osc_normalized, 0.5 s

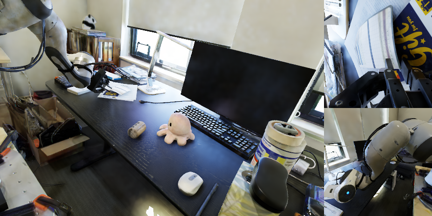R 704 463 30, 81 -5 -58, -58 5 -81, 20. Camera 43 -461 459, 73 53 -42, 64 -76 15

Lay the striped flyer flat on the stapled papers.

[-0.102, 0.006, 0.098, -0.005, 0.010, -0.006, 0.09]
